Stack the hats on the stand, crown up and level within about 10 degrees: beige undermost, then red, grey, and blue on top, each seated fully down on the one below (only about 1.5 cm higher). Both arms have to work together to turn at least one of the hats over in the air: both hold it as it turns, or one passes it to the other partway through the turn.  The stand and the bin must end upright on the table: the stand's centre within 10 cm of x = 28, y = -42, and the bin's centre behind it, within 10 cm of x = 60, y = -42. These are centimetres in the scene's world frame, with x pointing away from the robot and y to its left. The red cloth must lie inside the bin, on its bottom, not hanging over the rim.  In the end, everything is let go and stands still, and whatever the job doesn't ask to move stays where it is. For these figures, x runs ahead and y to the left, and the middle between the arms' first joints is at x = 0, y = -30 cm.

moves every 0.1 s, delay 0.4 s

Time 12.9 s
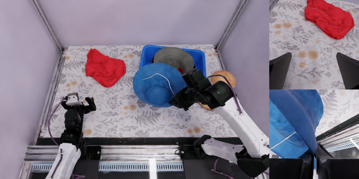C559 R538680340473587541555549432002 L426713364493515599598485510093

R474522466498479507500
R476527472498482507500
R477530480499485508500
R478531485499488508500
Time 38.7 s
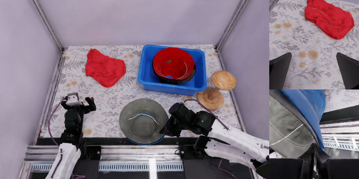C559 R529715317456587524575550457002 L426713364493515599598485510093

hold
hold
R501496500500501500514
R502493499500500500509
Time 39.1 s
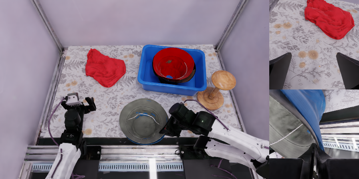C559 R529715317456586525575550457002 L426713364493515599598485510093

R508480495500500500507
R515469491
R523458496500504499500
R528454502500508499500
R527469518498513497500
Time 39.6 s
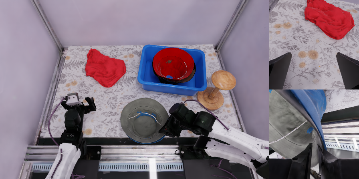C559 R529715318456586525574551456011 L426713364493515599598485510093

R524484528497516496500
R516494526497512496500
R511496529498512497500
R508492534500513499500
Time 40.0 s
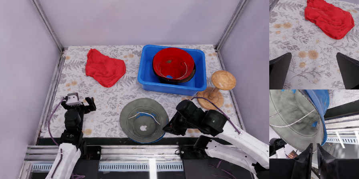C559 R533703319455584530569554452009 L426713364493515599598485510093

R506488533501512501500
R505487541503515501500
R504486545504516502500
R503486542504515502500
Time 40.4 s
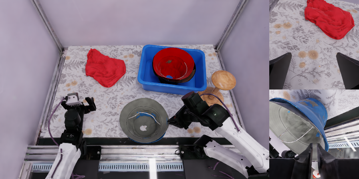C559 R539703327465587534561549438009 L426713364493515599598485510093

R506485547505518502500
R507484549505520501500
R506484546505518501500
R508485549505520500500
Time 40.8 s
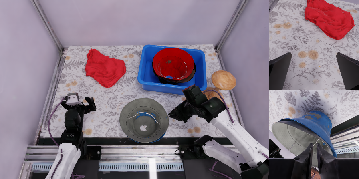C559 R542704337471589536552546428009 L426713364493515599598485510093

R509486551505522500500
R509486546505520500500
R510486550505521500500
R511486551505522500500
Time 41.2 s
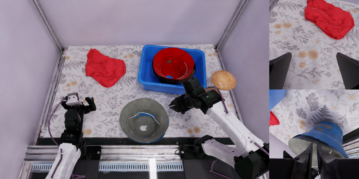C559 R543703348478589540540545420009 L426713364493515599598485510093

R511485547505521500500
R511486549505521500500
R512487546505521500500
R513486546505521500500
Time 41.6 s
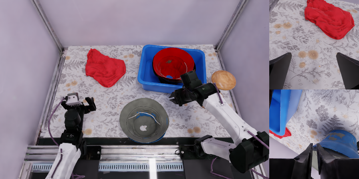C559 R545703359486589543526545414009 L426713364493515599598485510093

R511488535505516500500
R510488530504514500500
R510488527504512499500
R509487528504512499500
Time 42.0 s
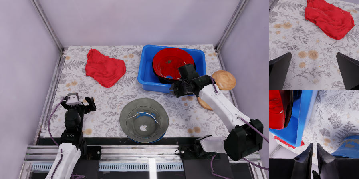C559 R547703371494589545511545411009 L426713364493515599598485510093

R509490525503511499500
R509490521503510499500
R509490520503509499500
R509490519503509499500
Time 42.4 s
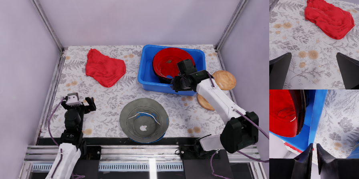C559 R548702378499589546500546411009 L426713364493515599598485510093

R509490519502508499500
R509491518502508498500
R509491515502506498500
R509492510502505498500
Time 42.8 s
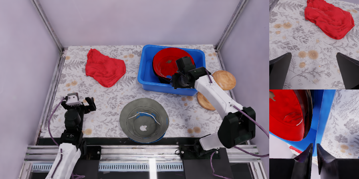C559 R548702382502589546494546412009 L426713364493515599598485510093

R508492507502504498500
R508492507502504498500
R507492507502503498500
R507492507501503498500
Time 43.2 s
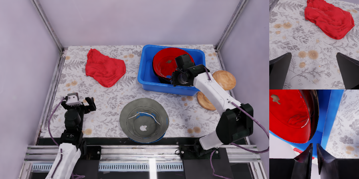C559 R549701385504588547491547412009 L426713364493515599598485510093

R506493506
R505497503
R503502499
R501503497
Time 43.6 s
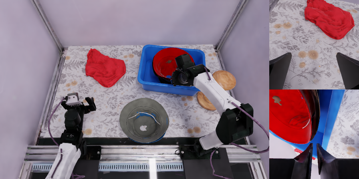C559 R549701386505588548490548413009 L426713364493515599598485510093

R500502498
hold
hold
hold
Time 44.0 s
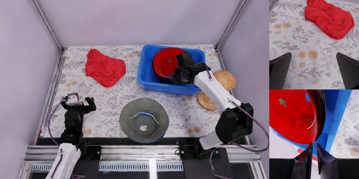C559 R551699388507587548488549414009 L426713364493515599598485510093

hold
R500506505501500501520
R500512510501500501520
R500519514501500501514
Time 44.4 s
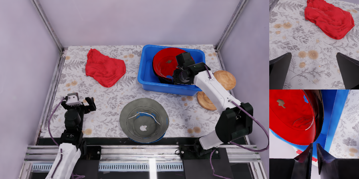C559 R551700387508588547488548413009 L426713364493515599598485510093

R500523515
R500523512
R499519508
R499515506
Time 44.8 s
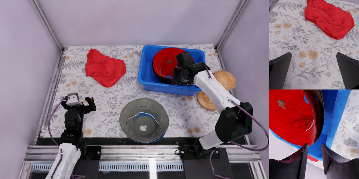C559 R551700388508588547488548413028 L426713364493515599598485510093

R498514505
R499516504
R499518503499497500500
R499518503499497500500
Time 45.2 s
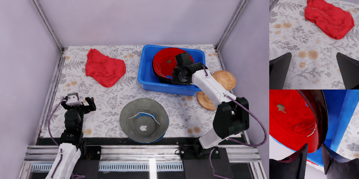C559 R552705392509588547486548413029 L426713364493515599598485510093

R498516503499497500500
R498514501500496501500
R498511499500496501500
R498509498500496501500
